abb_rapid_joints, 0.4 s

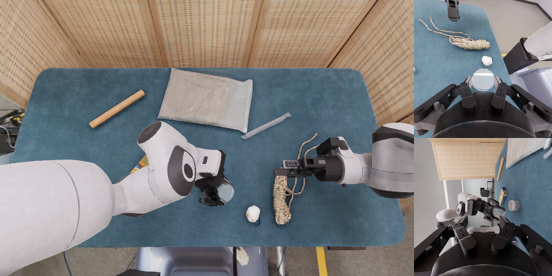R joints -32 31 7 -122 60 79 -110, 447 -200 193, -10 99 1, -1 1 -100, 78. L joints 25 18 -51 -141 -46 145 64, 380 -45 106, -23 -57 -79, -97 11 20, 56. Camera 263 -6 860, 36 3 -93, 10 -100 0
T_ROB_R: MoveAbsJ [-32.1,31.2,7.2,-122.0,60.0,78.8,-109.6], vmax, fine, tool0;
T_ROB_R: g_MoveTo 77.9;
T_ROB_L: MoveAbsJ [24.9,17.7,-50.6,-141.3,-46.1,145.2,63.7], vmax, fine, tool0;
T_ROB_L: g_MoveTo 55.8;

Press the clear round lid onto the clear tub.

T_ROB_R: MoveAbsJ [-29.2,29.4,9.4,-126.5,63.9,82.8,-110.8], vmax, fine, tool0;
T_ROB_L: MoveAbsJ [38.2,19.8,-55.1,-142.0,-63.3,136.5,83.9], vmax, fine, tool0;
T_ROB_L: g_MoveTo 15.8;
